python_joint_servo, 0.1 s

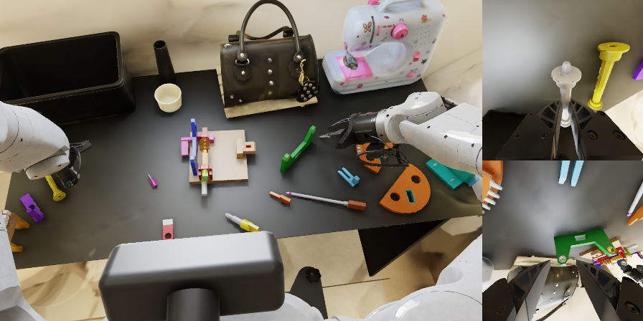R joints 0 -31 -41 -69 -95 -5 -38, 527 -289 90, 41 59 -70, -69 70 18, 44. L joints -22 -75 97 -86 -9 5 -4, 520 390 41, 44 22 -87, -45 89 0, 14. Camera 0 -27 856, 51 -4 -86, -7 -100 0
right.servo_j([0.008, -0.535, -0.709, -1.200, -1.663, -0.084, -0.665])
right.gripper.move(0.044)
left.servo_j([-0.390, -1.306, 1.687, -1.497, -0.160, 0.085, -0.062])
left.gripper.move(0.014)

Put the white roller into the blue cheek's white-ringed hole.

right.gripper.move(0.045)
left.servo_j([-0.402, -1.306, 1.693, -1.506, -0.157, 0.085, -0.062])
left.gripper.move(0.000)
